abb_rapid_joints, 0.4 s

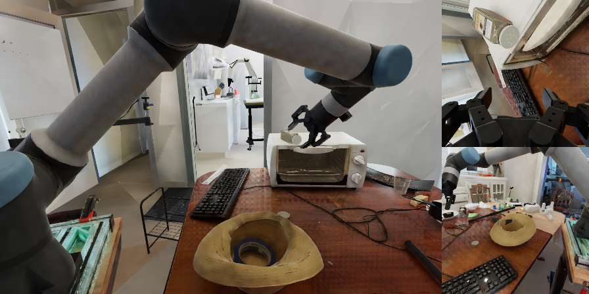R joints -180 -42 58 -84 -49 -30, 714 297 259, -28 66 -70, 25 -65 -72, 70. Camera 269 -379 455, 23 93 -28, 97 -25 -5
MoveAbsJ [-179.9,-42.0,58.5,-84.3,-48.9,-30.0], vmax, fine, tool0;
g_MoveTo 70.1;

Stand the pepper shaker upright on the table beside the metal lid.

MoveAbsJ [-178.2,-41.9,63.7,-106.2,-42.6,-52.5], vmax, fine, tool0;
g_MoveTo 70.4;
